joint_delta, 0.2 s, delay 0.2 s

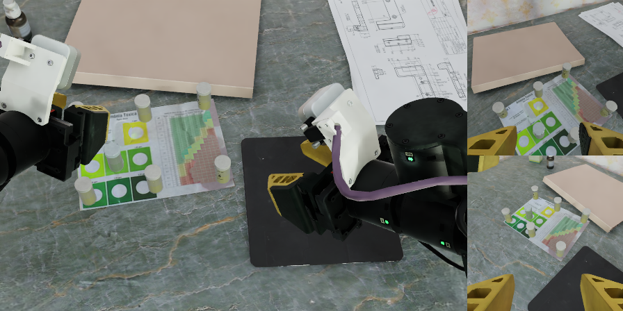R joints 49 51 36 -14 1 0, 210 -66 202, 58 65 -49, 75 -66 0, 47. L joints -21 51 36 -13 0 0, 287 169 198, 79 -37 -49, -42 -91 0, 43. Camera -112 2 711, 55 -1 -83, 0 -100 1

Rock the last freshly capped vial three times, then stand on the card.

done
